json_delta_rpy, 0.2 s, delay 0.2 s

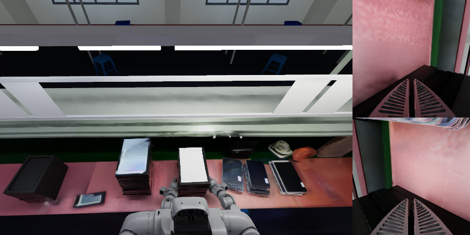R 395 -218 68, 72 25 -65, -67 -2 -74, 9. L 382 38 66, 74 -18 -65, 66 1 75, 9. Camera -83 55 1399, 66 -2 -75, -2 -100 1

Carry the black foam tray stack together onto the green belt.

{"right": {"position": {"x": -0.1, "y": 2.7, "z": -12.5}, "rotation": {"roll": 0.6, "pitch": 0.0, "yaw": 0.5}, "grip": 0.08}, "left": {"position": {"x": 0.0, "y": -4.0, "z": -12.6}, "rotation": {"roll": -0.4, "pitch": 0.3, "yaw": -0.3}}}
